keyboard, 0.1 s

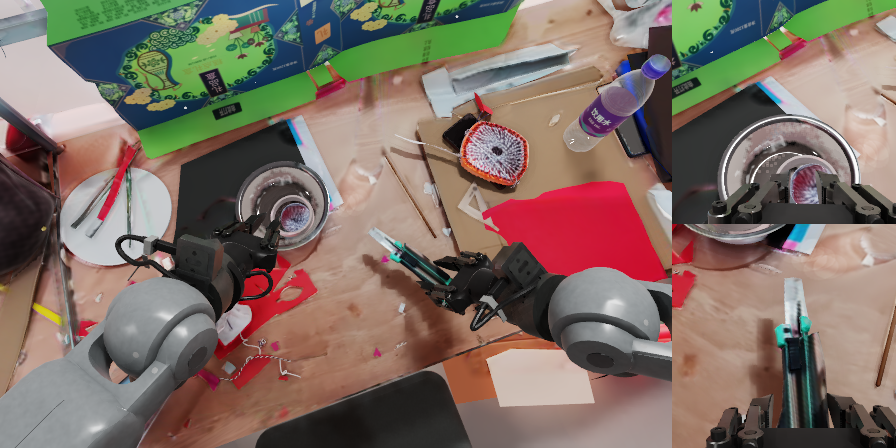R 157 701 144, -37 87 32, 66 1 75, 45. L -98 627 215, 22 71 67, 96 -3 -28, 23. Camera 772, 0 95 31, 100 0 0

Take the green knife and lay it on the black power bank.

R> a15 r6 s5 q6 x25 L> d2 r4 s15 e6 z15
